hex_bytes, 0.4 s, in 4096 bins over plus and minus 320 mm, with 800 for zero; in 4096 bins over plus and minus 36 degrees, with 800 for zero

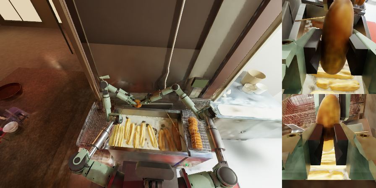R 28 840 632, -83 56 -5, 8 21 98, 12. L -32 856 638, 82 54 -17, -7 -20 -98, 25. Camera 1357, 2 75 66, 100 -2 0

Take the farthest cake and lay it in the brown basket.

8098017AB7FC7FE7F46D57FE8027FF800800800C0B
